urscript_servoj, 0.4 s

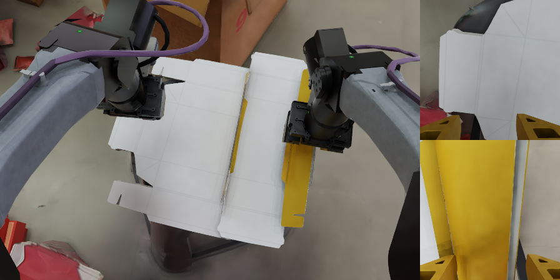R joints 12 119 85 -55 0 18, 377 -148 33, 1 0 -100, -10 -99 0, 45. L joints -12 106 82 -53 -3 -12, 385 155 106, 22 0 -97, -1 -100 0, 35. Camera 118 7 700, 34 4 -94, 10 -99 0
servoj([0.2171, 2.0796, 1.4767, -0.9615, 0.0008, 0.3200]) # right
rq_move(131) # right
servoj([-0.2125, 1.8484, 1.4257, -0.9266, -0.0466, -0.2015]) # left
rq_move(159) # left

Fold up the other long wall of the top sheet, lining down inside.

servoj([0.2171, 2.0916, 1.4664, -0.9463, 0.0008, 0.3200]) # right
rq_move(134) # right
rq_move(156) # left
